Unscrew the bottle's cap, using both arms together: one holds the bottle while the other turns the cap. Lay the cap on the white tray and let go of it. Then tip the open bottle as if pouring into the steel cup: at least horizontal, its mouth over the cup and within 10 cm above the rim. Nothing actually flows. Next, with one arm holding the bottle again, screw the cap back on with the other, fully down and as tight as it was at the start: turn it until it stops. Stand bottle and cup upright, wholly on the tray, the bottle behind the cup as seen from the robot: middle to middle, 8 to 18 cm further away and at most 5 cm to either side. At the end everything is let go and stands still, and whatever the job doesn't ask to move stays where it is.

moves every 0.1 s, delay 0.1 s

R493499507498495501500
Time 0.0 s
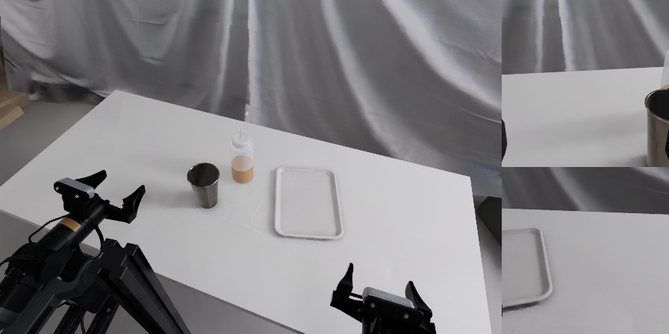C548 R557639306533525591594499466100 L423635362536514592593508463099

R486499515497490502500
R477496524496485503500
R471492529496482503500
R478490523499486502500
R477490524499488501500
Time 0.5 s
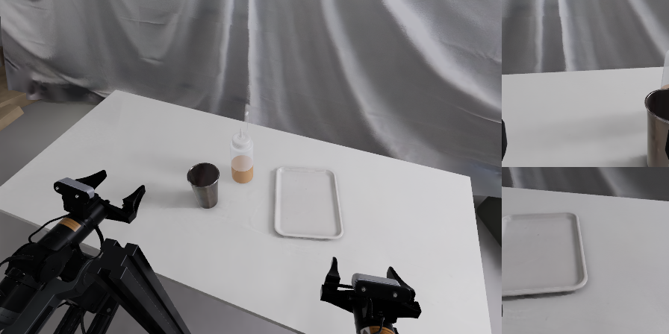C548 R550641313515534593599502483100 L423635362536514592593508463099

R473492526498487502500
R472492527498487502500
R470493529498488501500
R468494530498488501500
R466495531498488501500
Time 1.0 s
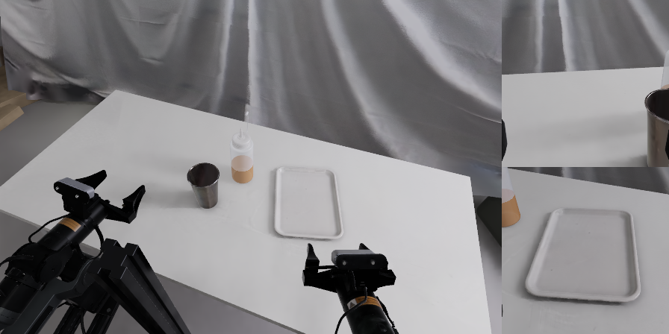C548 R538640323495540592600504503100 L423635362536514592593508463099

R476494522500492501500
R476496522500493500500
R472499524499492500500
R466499528499490500500
R475497522500493500500
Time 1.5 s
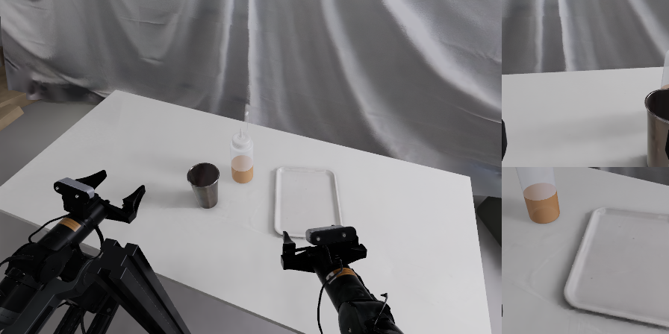C548 R525641333481544588598506518100 L423635362536514592593508463099

R474498521501493500500
R470502523500492499500
R464502527500491500500
R473500521501494500500
R472500520501494500500
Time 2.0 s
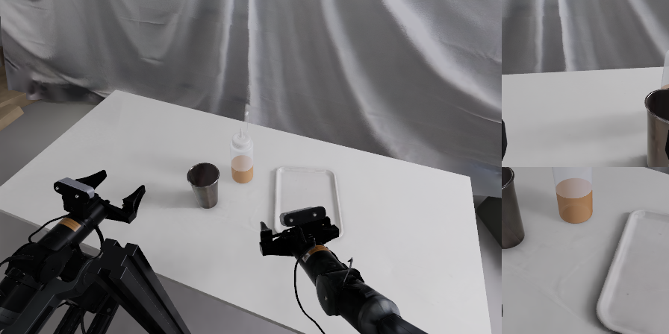C548 R515644341473548584596506527100 L423635362536514592593508463099

R469502522501493499500
R464503526502492499500
R474501520502494500500
R473502520502494500500
R468503522502493499500
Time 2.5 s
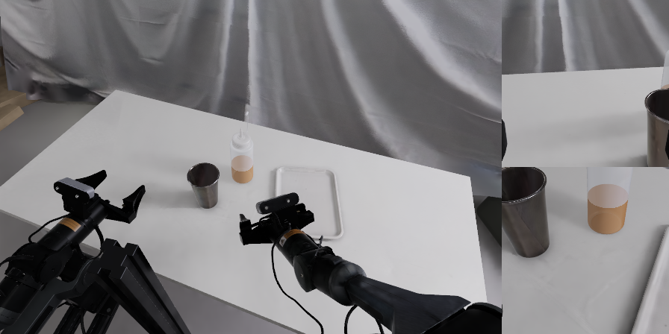C548 R503646349467549581593504536100 L423635362536514592593508463099

R462504525503492499500
R472502519503494499500
R472503519503494500500
R470504519503494499500
R468504520503494500500
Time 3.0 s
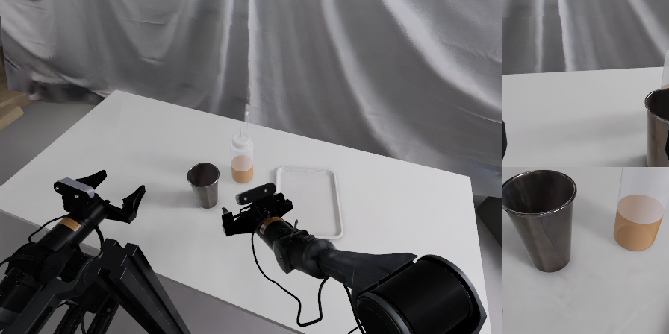C548 R492649357461549578590503544100 L423635362536514592593508463099

R472503518503494500500
R482500512503496500500
R485500510503497500500
R485500510502497500500
R485500510502497500500
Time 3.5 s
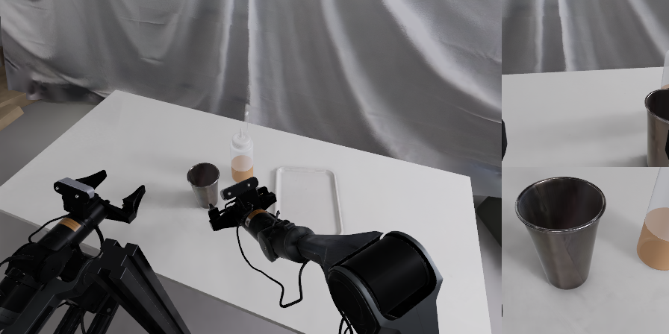C548 R483652362457548576587501549100 L423635362536514592593508463099

R487500509502497500500
R488500507502497500500
R489500507502498500500
R489500507
R489500507502498500500
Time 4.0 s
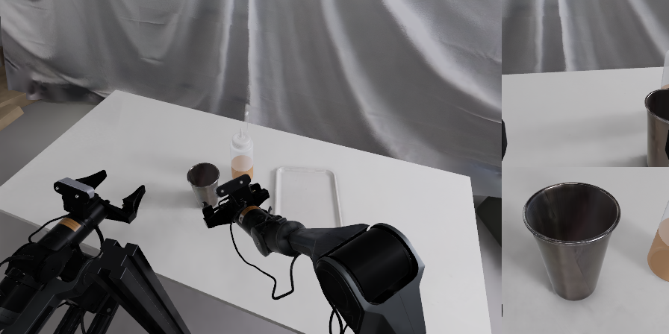C548 R479653365455548575586500551100 L423635362536514592593508463099

R492499506
R495498505
R496497503
R497497503
R497497502
R497497503
R497498502
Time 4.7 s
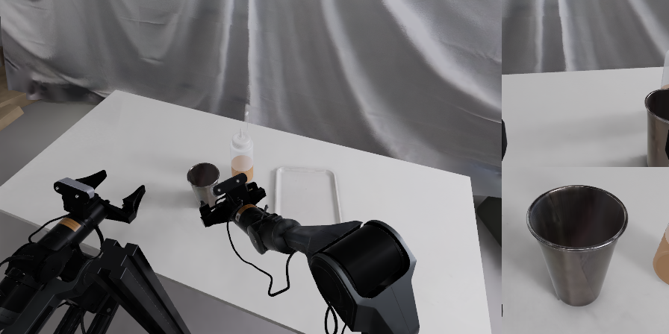C548 R478653366454547575585500552100 L423635362536514592593508463099

R498498501
hold
hold
hold
R493507508
R486515516
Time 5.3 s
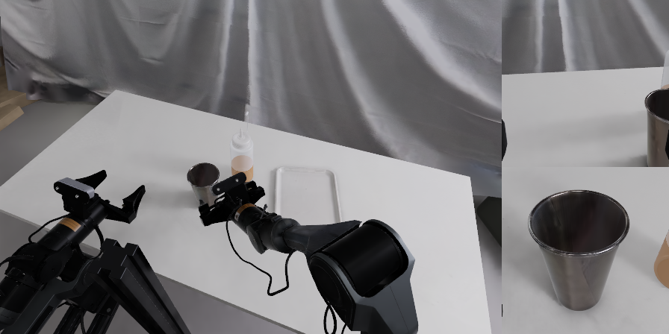C548 R477653367454546576585500552100 L423635362536514592593508463099

R480522523
R479525526
R481522526
R483519526
R486515524
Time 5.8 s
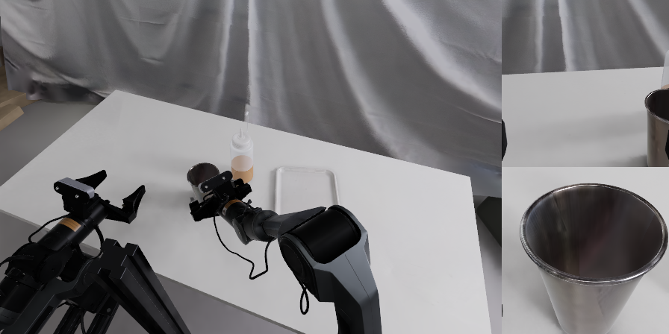C548 R468662376453546575584499554100 L423635362536514592593508463099

R488513521
R491512517
R493512514
R496510511
R498509508
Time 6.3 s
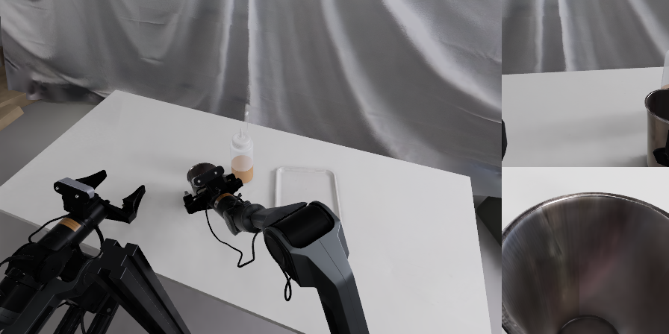C548 R463667384452545576584499554100 L423635362536514592593508463099

R500506505498501500460
R502504502498501500460
R502503500498501500460
R503503500498501500460
R503503500498501500460
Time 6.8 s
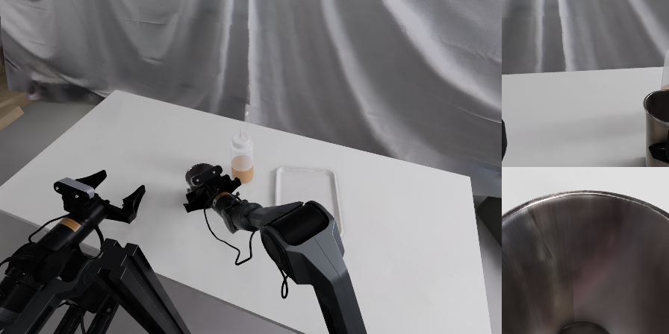C548 R462668386452545576584499554077 L423635362536514592593508463099

R502503500498501500460
R504489497
R507474494
R507475494
R515473488501502501490 L506501504498502501500
